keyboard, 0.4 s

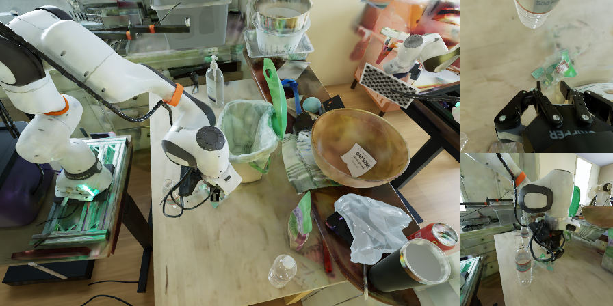R -47 806 441, -1 99 12, -1 -12 99, 46. Camera 880, 0 80 60, 100 0 0

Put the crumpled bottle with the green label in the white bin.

> f16 w2
